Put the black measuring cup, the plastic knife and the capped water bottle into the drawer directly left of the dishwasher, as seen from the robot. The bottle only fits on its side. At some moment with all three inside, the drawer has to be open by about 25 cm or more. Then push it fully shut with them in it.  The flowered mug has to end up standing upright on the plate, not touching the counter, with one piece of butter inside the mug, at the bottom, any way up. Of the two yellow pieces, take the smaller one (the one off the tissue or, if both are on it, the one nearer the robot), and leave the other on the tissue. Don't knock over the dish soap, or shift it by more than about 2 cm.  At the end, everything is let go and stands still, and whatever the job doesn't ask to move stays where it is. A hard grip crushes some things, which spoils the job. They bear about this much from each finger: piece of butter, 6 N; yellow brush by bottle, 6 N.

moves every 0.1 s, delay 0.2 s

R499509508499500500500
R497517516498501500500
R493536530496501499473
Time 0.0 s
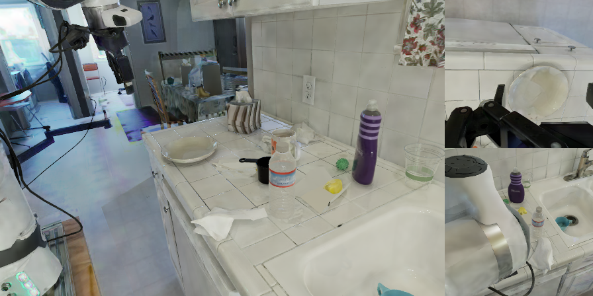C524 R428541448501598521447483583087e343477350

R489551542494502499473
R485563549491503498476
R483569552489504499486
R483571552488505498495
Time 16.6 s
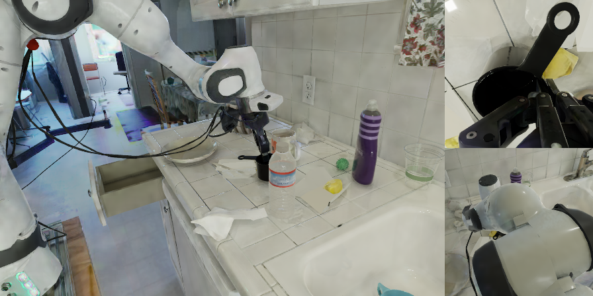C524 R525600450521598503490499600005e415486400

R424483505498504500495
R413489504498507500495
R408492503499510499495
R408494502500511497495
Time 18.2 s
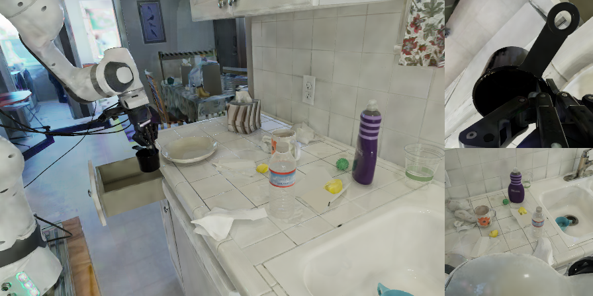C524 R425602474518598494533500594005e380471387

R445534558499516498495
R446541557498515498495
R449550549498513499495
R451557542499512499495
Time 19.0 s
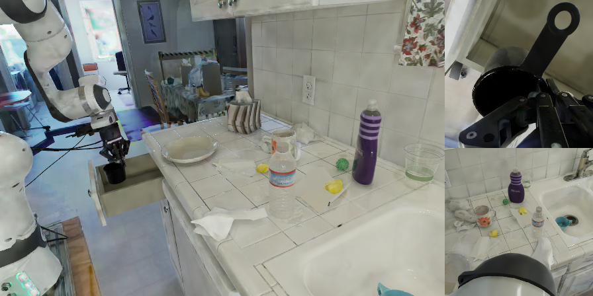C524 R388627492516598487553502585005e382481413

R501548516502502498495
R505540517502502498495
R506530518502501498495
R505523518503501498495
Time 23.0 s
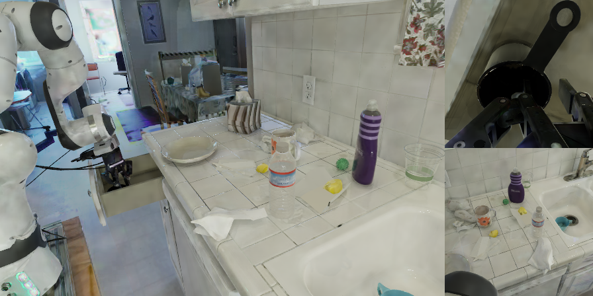C524 R386649495518598488555500583035e381494429

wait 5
R498489501
R496477503
R498469501
R501465496
R517462482499500501500
R532460470
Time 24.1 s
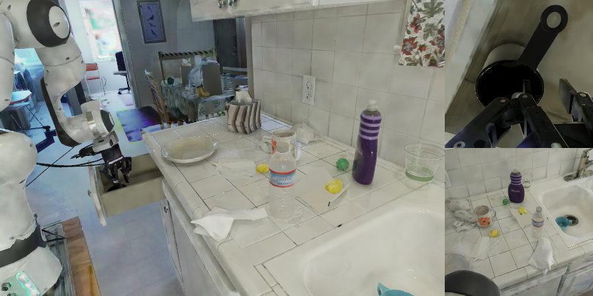C524 R386645497518598490556498583035e381491427

R547456457499500503500
R555453449500500504500
R558451444501501504500
R557450443502501504500
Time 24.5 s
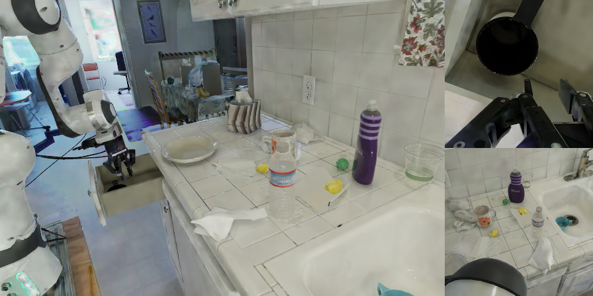C524 R398633489517598490557499582035e383483415

R556451445502500504500
R557452447503500504500
R560456450503500505500
R563459451503501505500
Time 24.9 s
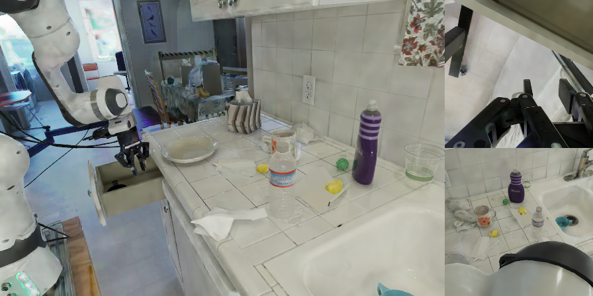C524 R417619474513599491559499581035e384474398

R568465456503501505500
R571470461502501505500
R574477468502501505500
R577481474502501505500
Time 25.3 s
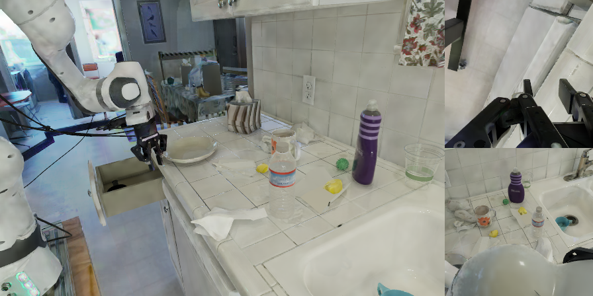C524 R439609461509599495562498579035e384471386

R582485481501500505500
R586489486501500505500
R589494491500500506500
R592498494500500506500
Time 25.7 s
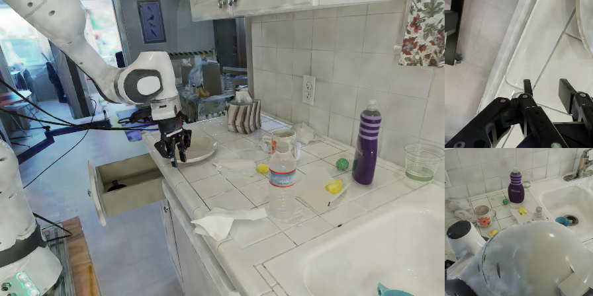C524 R462602451506600499564497577035e388471384

R593500498499499505500
R595500500499499505500
R587501502499499504500
R580501502499498504500
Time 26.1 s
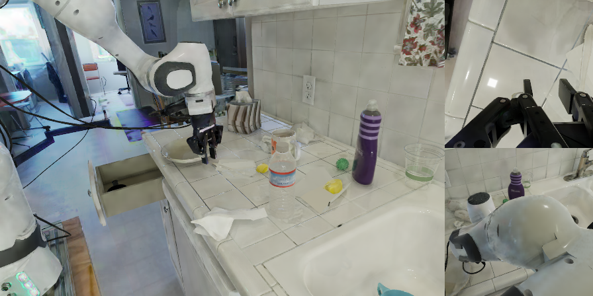C524 R488599447503600501565497576035e398475390

R562503503499498503500
R548504504499498503500
R530505506499498503500
R517504506499498503500
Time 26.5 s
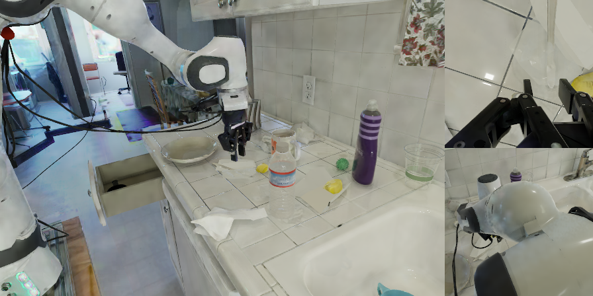C524 R507598446503600501566498575035e408481396

R509504506499498503500
R506503505500498503500
R505503504500498503500
R504503503500498503500
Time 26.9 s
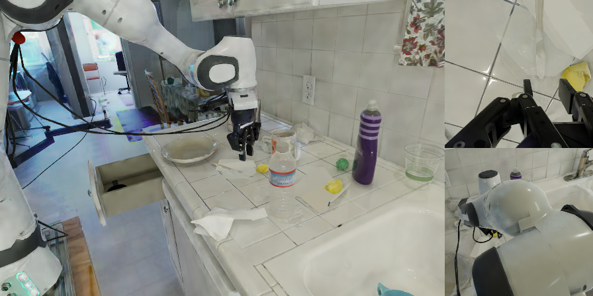C524 R510598446502600500566498575035e411483398

R504503502
R504503502
R502502501
hold
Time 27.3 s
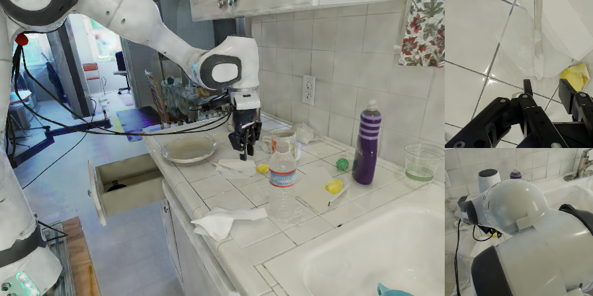C524 R511599447500600500564500576035e412484399

hold
hold
hold
hold
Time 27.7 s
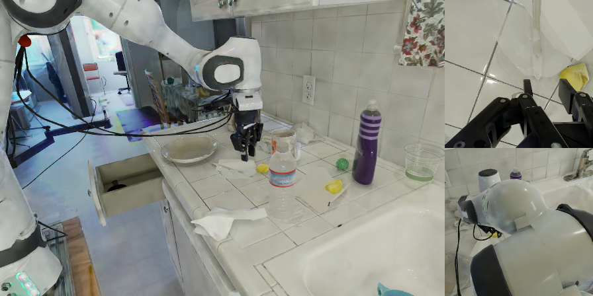C524 R512599448500600500564500577035e413485400

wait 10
R498501499
R499501499
hold
hold
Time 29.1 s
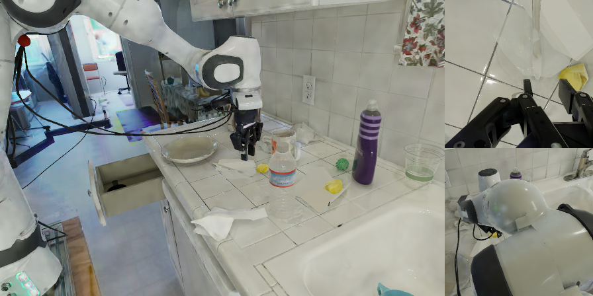C524 R511599447500600500564500577035e413485399

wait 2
R496512505500497500491
R491524509500495500491
R491530511500495499493
R496533510500495498500
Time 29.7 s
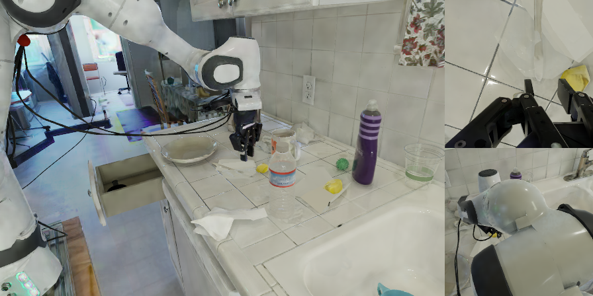C524 R509601448498600500563501578025e413485400

R502532507500497498500
R506531504500498498500
R508526503
R508522503
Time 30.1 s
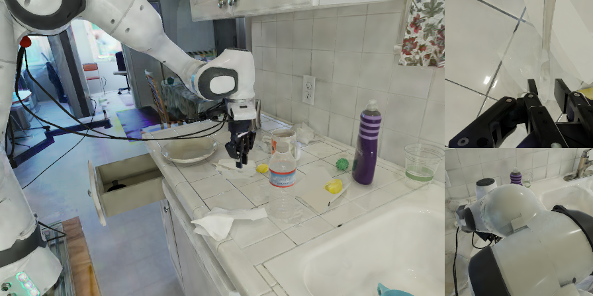C524 R506609450498600499561502579025e414486401

R508517504
R508514504
R508510504
R508508503
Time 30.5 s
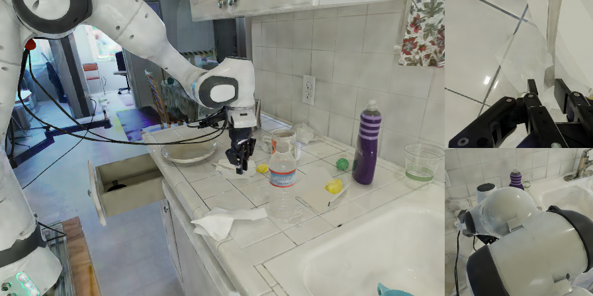C524 R506613450498600499561502579025e415488402

R508507503
R508507503
R508507503
R508507503
R507506502
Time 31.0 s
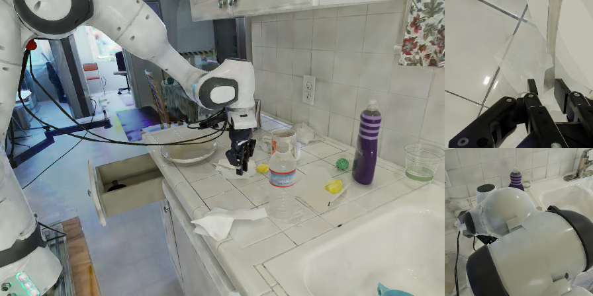C524 R507613450498600499561501579025e416488403

R506505502
R504502502
R503500502
R503499501
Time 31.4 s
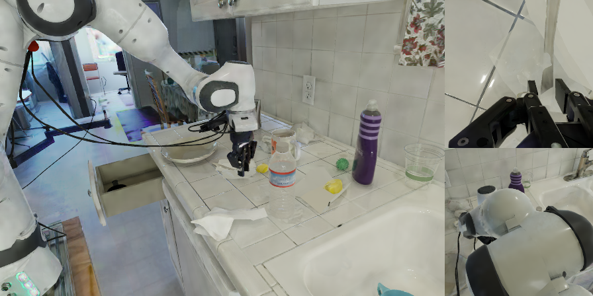C524 R508615450500600500560500580025e416489403

R502499501
hold
hold
hold
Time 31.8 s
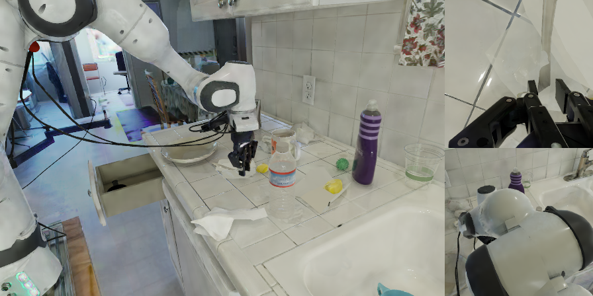C524 R508615451500600500560500580025e417489404

hold
hold
R499499499500500500475
R499499499500500500475
R499499499500500500477
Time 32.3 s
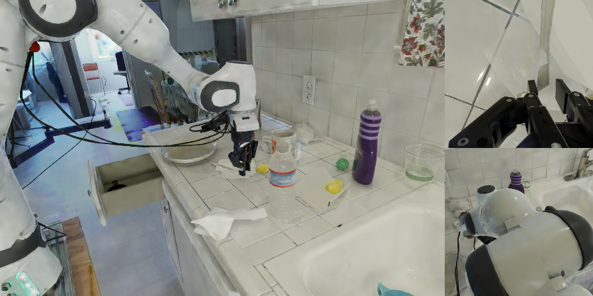C524 R509615451500600500560500580023e417489404

R499499499500500500486
R499499499500500500488
R499499499500500500488
R499499499500500500488
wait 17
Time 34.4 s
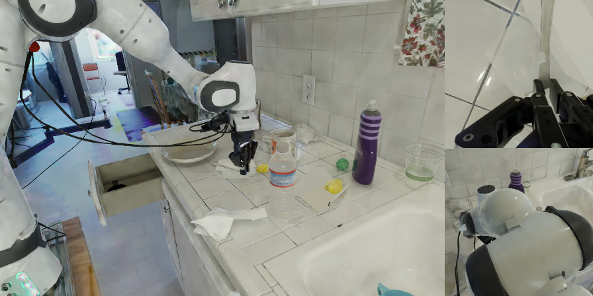C524 R508615451500600500560500580013e416489403

hold
R500497500
R500493500
R500482500
R499472500
R499476500
R500483500
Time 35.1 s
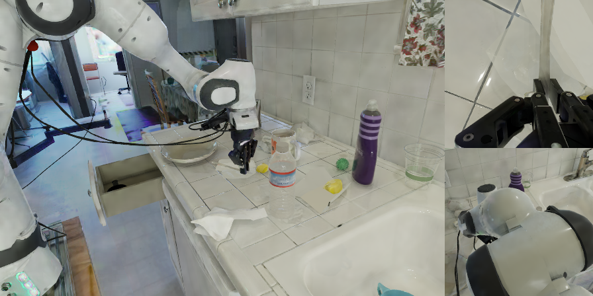C524 R508613451500600501560499580013e416488403

R501493499
R501500498
R501503498
R502503498
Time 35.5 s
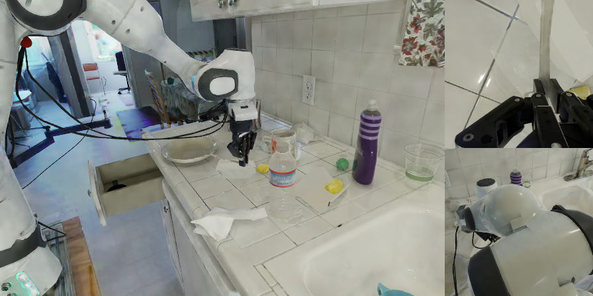C524 R508607451500600502560499580013e414486401

R502502498
R503502499
R503502499
R503502500
R503502500
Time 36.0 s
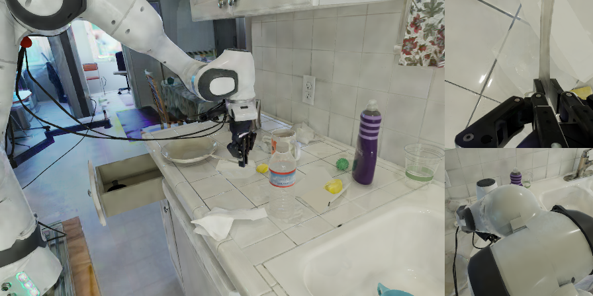C524 R508607451500600501560499580013e414486401

R503501501
R503500501
R503499502
R502499502
